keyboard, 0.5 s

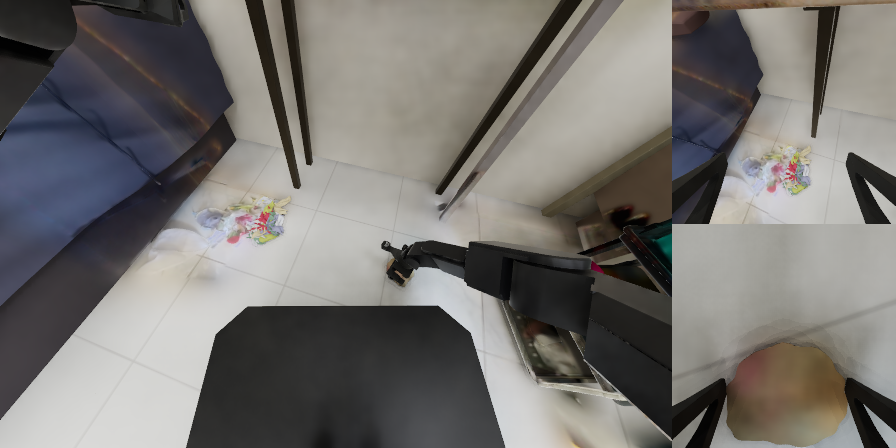R 245 767 257, -13 99 8, 60 2 80, 97. L -258 82 389, -11 53 84, 99 14 4, 99. Base. Camera 1, 1 86 51, 100 -1 0

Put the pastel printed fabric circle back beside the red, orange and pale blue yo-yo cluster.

R> d3 r18 x1
